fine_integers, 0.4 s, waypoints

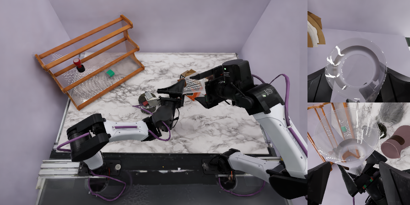R 261 -139 309, 67 31 -68, -62 -28 -73, 89. L 289 -84 278, 97 -23 9, -4 21 98, 69. Camera -112 44 852, 49 -1 -87, -1 -100 0
26102,-13904,30926,-20064,12953,-5577,8907,28864,-8401,27787,11225,10724,9149,6933

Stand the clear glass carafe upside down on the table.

29109,-12346,28717,-20023,12517,-5395,8960,28832,-8423,27673,11267,10701,9142,2849
